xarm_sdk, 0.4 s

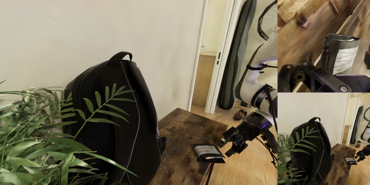R 410 -156 35, 45 58 -68, 41 54 74, 88. Camera 410 455 502, 58 -73 -37, -78 -63 2
arm.set_servo_cartesian([409.9, -156.5, 35.4, 132.6, 0.4, 142.4])
arm.set_gripper_position(849)

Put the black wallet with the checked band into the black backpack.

arm.set_servo_cartesian([409.5, -151.9, 34.0, 131.7, -0.1, 142.2])
